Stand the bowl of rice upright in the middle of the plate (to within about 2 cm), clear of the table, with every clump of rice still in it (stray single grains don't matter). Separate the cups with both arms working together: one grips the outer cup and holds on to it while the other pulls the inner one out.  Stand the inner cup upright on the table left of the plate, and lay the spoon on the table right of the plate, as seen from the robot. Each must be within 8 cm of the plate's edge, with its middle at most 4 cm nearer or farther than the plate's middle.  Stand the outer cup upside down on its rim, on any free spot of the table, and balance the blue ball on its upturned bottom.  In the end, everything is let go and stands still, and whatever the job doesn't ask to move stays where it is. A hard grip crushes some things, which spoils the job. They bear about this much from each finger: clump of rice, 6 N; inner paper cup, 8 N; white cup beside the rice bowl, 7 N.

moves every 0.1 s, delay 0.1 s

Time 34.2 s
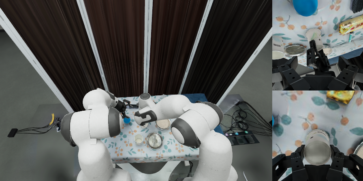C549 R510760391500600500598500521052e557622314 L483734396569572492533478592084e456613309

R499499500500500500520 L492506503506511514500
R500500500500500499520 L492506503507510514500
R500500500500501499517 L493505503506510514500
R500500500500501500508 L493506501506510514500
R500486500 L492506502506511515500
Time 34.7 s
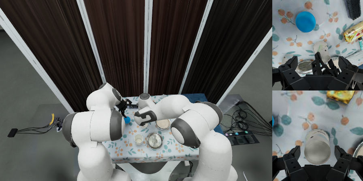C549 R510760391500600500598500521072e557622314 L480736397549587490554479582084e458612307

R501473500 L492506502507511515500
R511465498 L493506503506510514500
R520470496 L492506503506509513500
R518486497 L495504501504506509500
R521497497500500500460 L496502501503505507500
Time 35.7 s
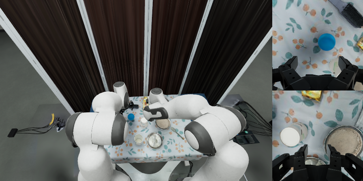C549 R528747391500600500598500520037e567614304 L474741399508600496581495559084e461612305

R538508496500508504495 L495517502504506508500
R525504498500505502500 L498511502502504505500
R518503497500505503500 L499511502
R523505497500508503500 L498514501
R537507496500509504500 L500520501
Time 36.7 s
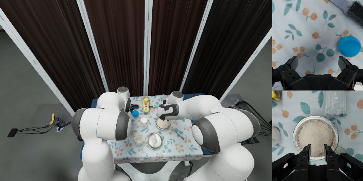C549 R556753389490599501599510495028e574612303 L472751400500600500585500553084e464614310

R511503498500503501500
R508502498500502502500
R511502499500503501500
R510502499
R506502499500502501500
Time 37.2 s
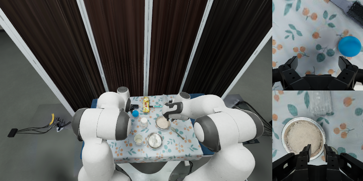C549 R564754388487599501599513489028e576612304 L472752400500600499585500553084e464614310

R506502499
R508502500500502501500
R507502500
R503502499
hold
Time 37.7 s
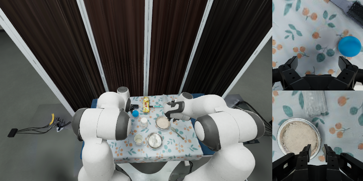C549 R567755388486599501598514487028e577612304 L472752400500600499585500553084e464614310

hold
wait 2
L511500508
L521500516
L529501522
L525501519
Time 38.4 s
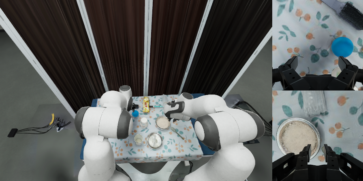C549 R567755388486599501598514487028e577612304 L476751403501600500585500553084e465615312

L518500515
L513499511
L511499508
L509500507
L508500506
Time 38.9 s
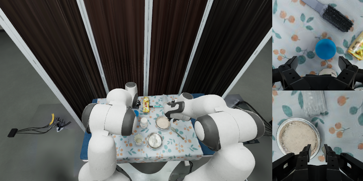C549 R567755388486599501598514487028e577612304 L486752411500600499585500553084e469619318

L506500505
L506500504
L506500504
L506500505
L506500505
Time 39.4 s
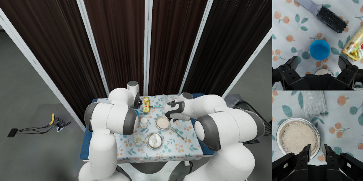C549 R567755388486599501598514487028e577613304 L489752414500600499585500553084e470621320

L503500503
hold
hold
hold
R500507501 L499509499
R499515501 L498519499
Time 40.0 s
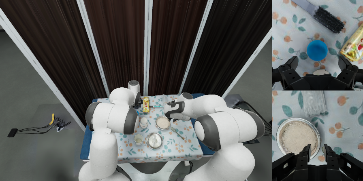C549 R567755388486599501598514487028e577613305 L491752415500600499585500553084e471622321

R498519501 L499528500
R498516501 L500529501
R498510502 L501524502
R499509501 L501521502
R499508501 L500516502
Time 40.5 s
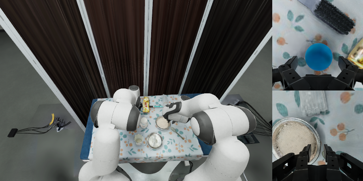C549 R566763388486599501598514487028e576616310 L490765414500600499585501553084e473627327

R499507501 L500512501
R500503501 L501505501
L501501501
L501500501501500500468
L500500501501500500468
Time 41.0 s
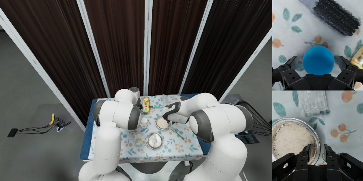C549 R566766388486599501598514487028e576617313 L490769414500600499585500553084e474629329

R499499501500500500472 L500500500500500500472
R500499500500500500472 L500500500500500500481
R500500500500500500476 L500500500500500500490
R500500499500500500485
R500500499500500500487
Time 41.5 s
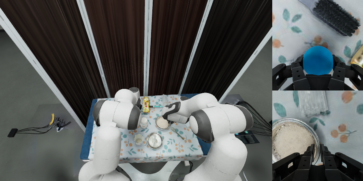C549 R566765388486599501598514487014e576617312 L490769415500600500585500553053e474629329

R500500500500500500487
R500496500500500500487 L500489500
R500492500 L500478500
R500487500 L501466498
R500485500 L500463496
R500487500 L501470496
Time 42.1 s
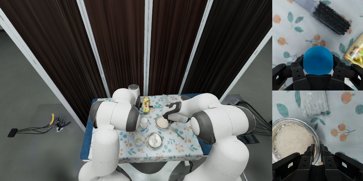C549 R566762388486599502598514487014e576616310 L491760415501600500585499553053e473625325

R500489500 L503475494
R501490501 L503479494
R501490501 L504481493
R500492500 L502484494
R500494500 L501488495
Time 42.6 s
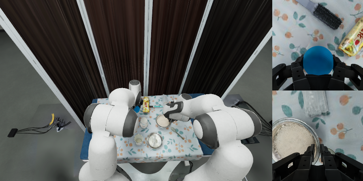C549 R566757388486599501598514487013e577613306 L493747412501600500585500553053e471619317

R500497500 L501491496
R501498501 L501492497
L501493497
L501493497
L501492497
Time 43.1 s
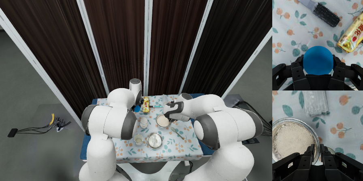C549 R566756388486599501598514487013e577613305 L494743411500600500585500553053e470617314

L501492497
L500495498
hold
hold
hold
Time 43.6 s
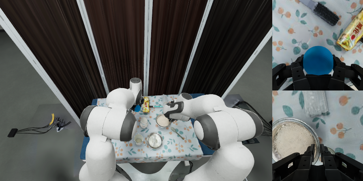C549 R566756388486599501598514487013e577613305 L494741410500600500585500553053e469616312

hold
hold
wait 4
R495500495500496501490 L501500498
R491500490500492501490 L503500497
R483499482500487501490 L504500495
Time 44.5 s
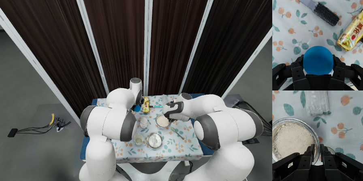C549 R566756388486599501598514489013e577613305 L494741410500600500585500553053e470616312

R480499479500484501490 L504500494
R478500476500482501490 L505500493
R478500477500482501490 L506500492
R478500476500482501490 L507500491
R477500476500481501490 L507501491
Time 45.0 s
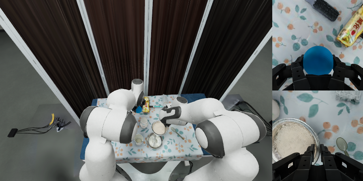C549 R554756375485599495596516522013e575611299 L497741406500600499585500553053e470615310

R478500476500482501490 L508501490
R479500477500482501490 L509501489
R483501481500485501490 L509500488
R486503485500489501490 L509499489
R493510492500494501490 L508500489
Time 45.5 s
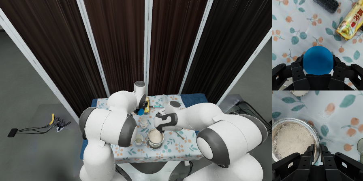C549 R544756364486599490584517552013e574609294 L502741401500600499585500553053e470614307

R496516496501497501490 L509501489
R499519500 L509501489
R499518500 L509500489
R499511501 L508500489
R499508501 L508500489
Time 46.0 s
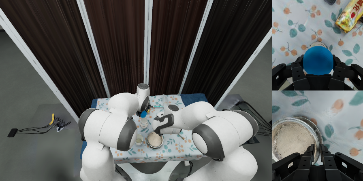C549 R543763362486599490581517555013e572611299 L506741395500600499585500553053e470613305

R500504501 L507502491
R499502501 L506504493
L503507496
L502509498
R500501500500500500514 L501509500
